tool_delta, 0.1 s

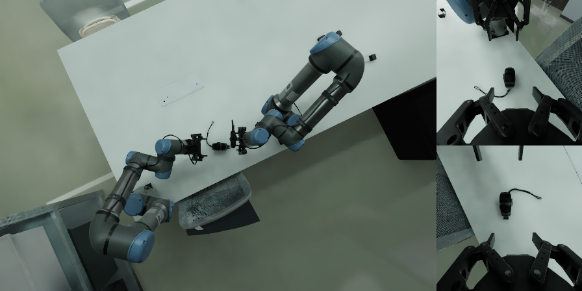R 110 1398 91, -26 96 -1, -2 0 100, 88. L -66 1398 58, 64 77 2, 4 0 -100, 88. Camera 1545, 0 100 5, 100 0 0

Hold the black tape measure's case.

R495477518500500500500 L512501537500500501500
